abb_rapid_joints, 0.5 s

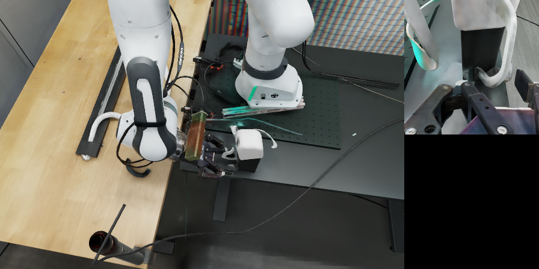R joints 26 35 23 -139 30 120 18, 306 -39 43, -6 88 -47, 100 7 0, 54. Camera 645 -53 887, -44 -9 -89, -21 98 0
MoveAbsJ [26.0,35.4,22.7,-139.0,30.1,119.5,18.1], vmax, fine, tool0;
g_MoveTo 53.7;

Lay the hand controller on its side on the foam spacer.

MoveAbsJ [26.3,35.4,22.7,-139.0,30.1,119.6,18.1], vmax, fine, tool0;
g_MoveTo 0.3;
